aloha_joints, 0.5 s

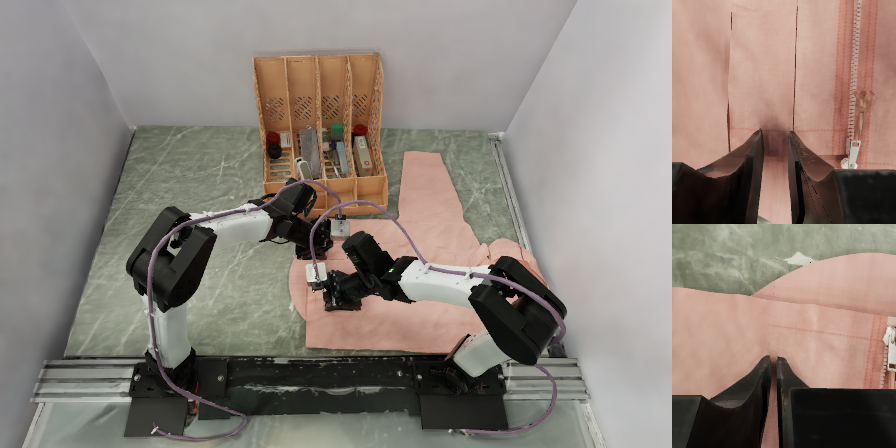R joints 47 87 36 -3 -36 -37, 158 -16 35, -9 75 -65, 99 11 -2, 5. L joints -36 111 67 -17 35 46, 296 -8 35, -1 -72 -70, -100 1 0, 16. Camera -169 -1 947, 52 -3 -86, -1 -100 3
[-0.634, 1.933, 1.169, -0.293, 0.609, 0.797, 0.18, 0.818, 1.521, 0.631, -0.048, -0.624, -0.650, 0.06]

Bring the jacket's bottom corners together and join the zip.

[-0.638, 1.932, 1.181, -0.304, 0.618, 0.793, 0.14, 0.818, 1.521, 0.631, -0.047, -0.624, -0.651, 0.00]
